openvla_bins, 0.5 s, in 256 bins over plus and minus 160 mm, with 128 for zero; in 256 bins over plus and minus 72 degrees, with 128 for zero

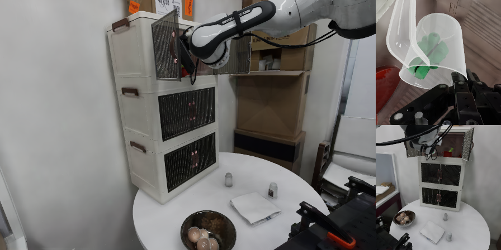R -140 -294 801, -84 21 49, -51 -61 -61, 6. Camera 612, -5 -96 -29

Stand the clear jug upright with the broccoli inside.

128 130 126 136 125 122 1
